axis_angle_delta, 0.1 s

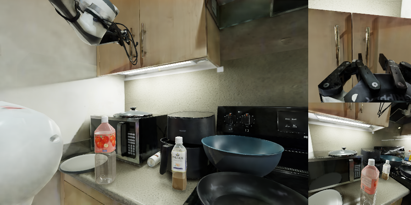R 619 290 663, 97 13 -20, -14 99 0, 43. Camera -39 -291 316, 86 51 0, 51 -86 -1

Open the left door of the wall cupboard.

position: 4.0 0.8 -0.1; rotation: -0.06 -0.94 0.35 1.2; gripper: 4.4
